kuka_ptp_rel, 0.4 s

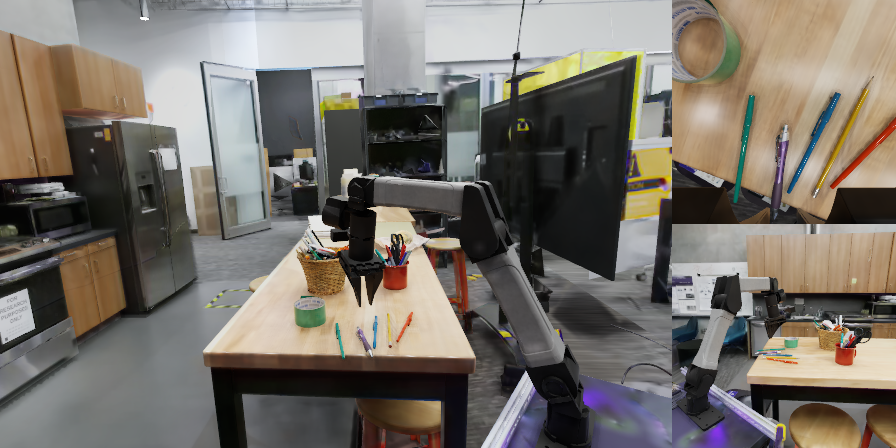R joints 4 118 122 -84 6 38, 390 36 100, 17 -9 -98, -56 -83 -2, 23. Camera -58 659 425, 63 -75 -19, -77 -64 -4

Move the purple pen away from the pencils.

PTP_REL {A1 -0.31, A2 2.54, A3 0.00, A4 0.07, A5 -1.17, A6 1.66}
GRIP(23.0)
